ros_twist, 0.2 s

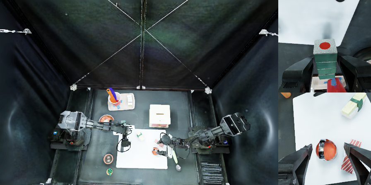R -74 -126 90, -4 78 -62, 95 -15 -26, 60. L 64 118 49, 23 7 -97, -19 98 3, 37. Camera -225 9 1221, 46 0 -89, 2 -100 1

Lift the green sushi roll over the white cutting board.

right_twist: {linear: {x: 0.013, y: 0.015, z: 0.047}, angular: {x: -0.07, y: 0.51, z: -0.25}}
right_gripper: {position: 0.060}
left_twist: {linear: {x: -0.252, y: -0.065, z: 0.034}, angular: {x: -0.01, y: 0.01, z: -0.39}}
left_gripper: {position: 0.000}
